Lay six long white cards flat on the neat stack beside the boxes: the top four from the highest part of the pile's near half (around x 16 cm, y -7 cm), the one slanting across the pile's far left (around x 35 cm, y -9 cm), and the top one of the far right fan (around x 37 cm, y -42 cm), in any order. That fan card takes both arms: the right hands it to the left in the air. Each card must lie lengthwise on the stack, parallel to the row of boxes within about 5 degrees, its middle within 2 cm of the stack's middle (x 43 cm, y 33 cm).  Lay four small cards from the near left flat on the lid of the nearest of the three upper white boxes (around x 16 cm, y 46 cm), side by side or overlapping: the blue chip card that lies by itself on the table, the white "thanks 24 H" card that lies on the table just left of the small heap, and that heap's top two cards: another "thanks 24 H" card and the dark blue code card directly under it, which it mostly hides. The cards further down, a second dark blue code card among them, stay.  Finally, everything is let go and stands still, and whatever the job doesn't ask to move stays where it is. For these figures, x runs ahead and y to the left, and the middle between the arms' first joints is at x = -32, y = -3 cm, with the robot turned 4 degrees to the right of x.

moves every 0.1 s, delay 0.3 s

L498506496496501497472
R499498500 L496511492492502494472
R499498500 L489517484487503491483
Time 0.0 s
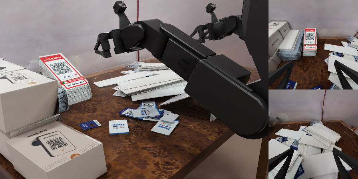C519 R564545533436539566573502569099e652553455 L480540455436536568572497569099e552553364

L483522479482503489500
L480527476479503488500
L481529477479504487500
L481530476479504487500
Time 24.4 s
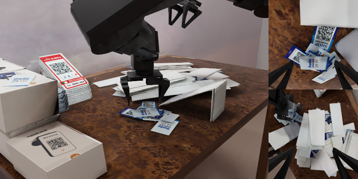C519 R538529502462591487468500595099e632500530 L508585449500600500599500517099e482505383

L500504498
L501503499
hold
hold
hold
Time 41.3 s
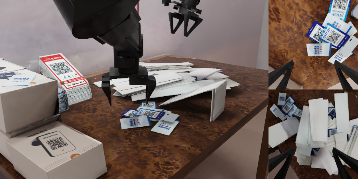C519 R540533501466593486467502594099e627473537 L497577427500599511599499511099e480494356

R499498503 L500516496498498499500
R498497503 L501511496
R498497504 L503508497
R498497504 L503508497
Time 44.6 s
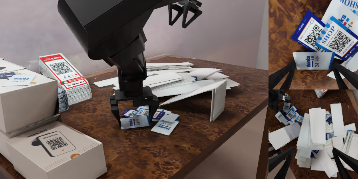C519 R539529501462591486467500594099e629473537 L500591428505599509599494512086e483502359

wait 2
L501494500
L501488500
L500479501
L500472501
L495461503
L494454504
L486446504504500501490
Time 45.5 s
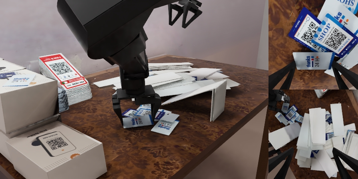C519 R539529501462591486467500594099e629473537 L502588427507600507599493512086e482500358

L479443500503500501490
L460444493502500503490
L450446490502500504490e500464470
L439449486501498505490e502465471
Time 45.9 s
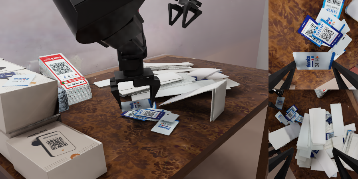C519 R539529501461591486467500594099e629473537 L497569425508600506599492512086e480490351

L434452485500497505490
L426457480499496506490
L426461478500495505490
L425471470500494505490
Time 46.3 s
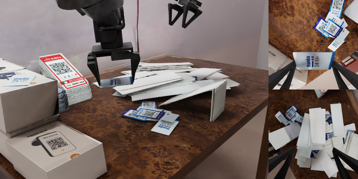C519 R539529501461591486467500594099e629473537 L479552419506600505599494508086e480478343

L424476466500495504490
L427482461499494503490
L428484462500493504490
L443489468500494504490
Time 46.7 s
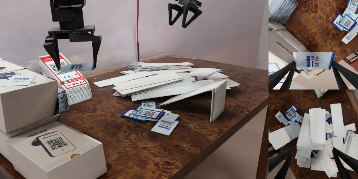C519 R539529501461591486467500594099e629473537 L459544410504600503600496507086e481471339

L454493475500494503490
L472501485501497502490
L481507494501497502490
L492510499
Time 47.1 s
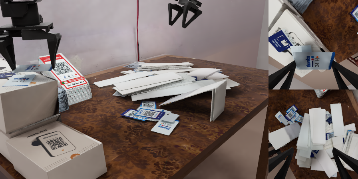C519 R539529501461591486467500594099e629473537 L439542398502600502599498511086e481469339

L495512500
L498508497
L497503496
L497499497
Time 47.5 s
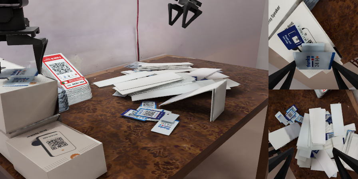C519 R539529501461591486467500594099e629473537 L435545398500600504599499512086e481470340

L497498498
L497498498
L497498498
L497498498
L498498499
L499499499
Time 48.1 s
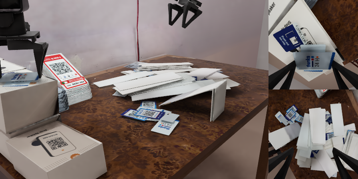C519 R539529501461591486467500594099e629473537 L435546397500600503599499513086e480471340

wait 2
L499499500500500501515
L499499500500500501515
L501499501500500500512
hold
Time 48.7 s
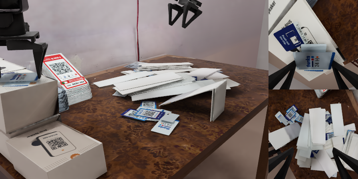C519 R539529501461591486467500594099e629473537 L434546397500600503599500513088e480471340

hold
hold
hold
L501487500
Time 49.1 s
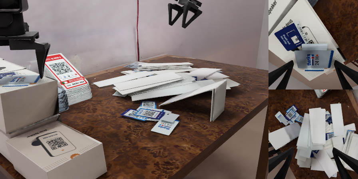C519 R539529501461591486467500594099e629473537 L434546396500600502599500513099e481470340

L501475501
L521475513502494500472
L539480525502489501472
L564493534501492500482
L573502539501491498500
L577509539500491497500
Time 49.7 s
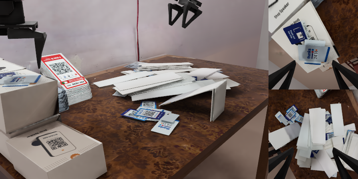C519 R539529501461591486467500594099e629473537 L438538399498600502596502528070e482469337

L575512538500490498500
L576522540501490497500
L574528537501490497500
L569536533499488497500e490535545
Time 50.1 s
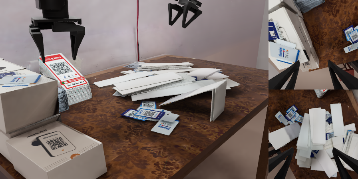C519 R539529501461591486467500594099e629473537 L461540411497600502586502551069e482472339

L566539531499487497500e493540551
L565540531499487497500
L563541530500486497500
L563542529500485497500
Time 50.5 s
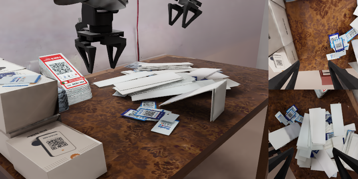C519 R538529501461591486467500594099e629473537 L484552424498600501570501572069e479485353

L561541528500484497500
L550542525500486497500
L537545520499488498500
L519542506497491498500
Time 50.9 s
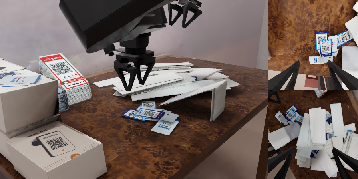C519 R538529501461591486467500594099e629473537 L509569437499600502549499587069e486510372

L512540496496496496500
L497523497
L495516499
L499509502
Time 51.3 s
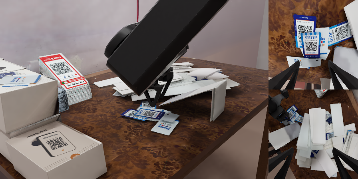C519 R538529501461591486467500594099e629473537 L517584440501600500542499591069e497526377

L503507500
L502504500
L501503501
L501503501
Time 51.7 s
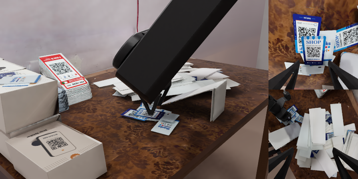C519 R538529501461591486467500594099e629473537 L515586440500600501541499591069e500529375

L501503501
L502502501
hold
hold
hold
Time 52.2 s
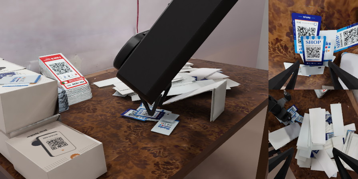C519 R538529501461591486467500594099e629473537 L516586440500600500540500591069e500529375

hold
L500505499
L500509498
L500511497
L499510498
L499505500
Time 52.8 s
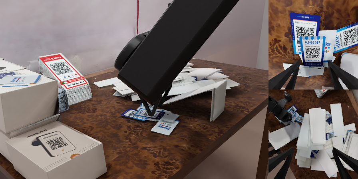C519 R538529501461591486467500594099e629473537 L516588440500600500541500591069e501530375

hold
hold
hold
hold
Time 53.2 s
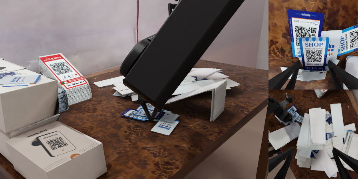C519 R538529501461591486467500594099e629473537 L516590440500600501541500591069e503531374

hold
L500501500499499499477
L500501500499499499477
L498501498499499500486
L497501497499499500492
L497501498499499500492
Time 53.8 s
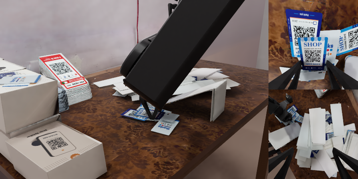C519 R538529501461591486467500594099e629473537 L516590441500600501541499591053e503531374

L498501498499499500492
L498501498
L498501498
L498501498
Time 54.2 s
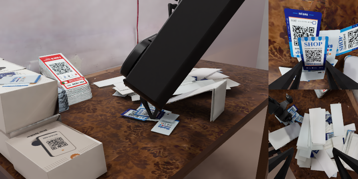C519 R538529501461591486467500594099e629473537 L516590440500600501540499591053e503531374

L498501498
L498501498
L498501498
L498501498
L498501498
L498501498
L498501498
L498501498
L498501498
L498501498
L498496499
L497492499
L497487499
L498481502
L501476507503503501490
L505473510505504500490
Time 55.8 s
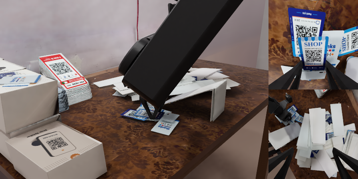C519 R538529501461591486467500594099e629473537 L515590438501600497538502593053e501530375

L507480509505504500490
L506487508504504500490
L508491507503503499490
L506491508504503500490
